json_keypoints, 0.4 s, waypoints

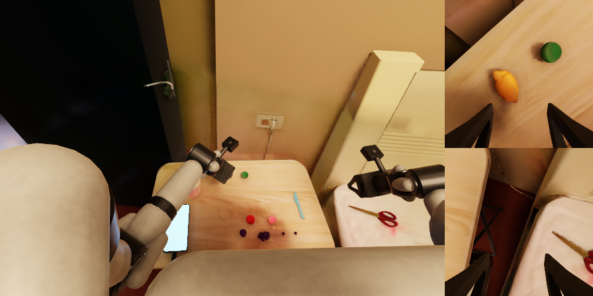R 452 -384 115, 52 10 -85, 19 -98 0, 52. L 548 39 67, 39 -36 -85, -67 -74 0, 51. Base. Camera 62 61 702, 69 -2 -72, -2 -100 0
{"right": {"points": [389.1, -396.2, 216.9, 445.0, -349.3, 115.2, 458.5, -419.7, 115.3]}, "left": {"points": [501.4, 81.8, 169.1, 524.2, 13.0, 67.1, 572.0, 65.3, 67.2]}, "base": [0.0, 0.0, 0.000]}

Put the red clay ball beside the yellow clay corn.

{"right": {"points": [389.1, -396.4, 216.9, 444.9, -349.2, 115.1, 458.4, -419.8, 115.2]}, "left": {"points": [361.8, 27.7, 179.3, 370.4, -37.6, 72.7, 424.2, 9.8, 72.2]}, "base": [-0.2, 0.1, 0.000]}
